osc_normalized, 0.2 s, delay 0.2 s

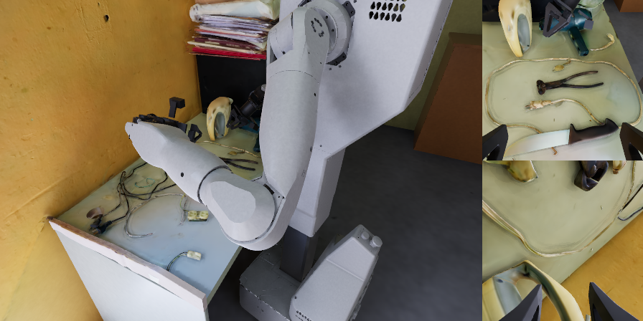R 441 -40 122, 47 53 -70, 3 79 61, 37. L 332 302 281, 15 -87 -47, -98 -17 1, 89. Camera -353 864 770, 52 -64 -57, -78 -63 0

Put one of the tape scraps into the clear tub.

[-0.093, 0.021, -0.036, -0.258, 0.045, 0.248, 0.16, 0.000, 0.000, 0.000, 0.000, 0.000, 0.000, -0.97]
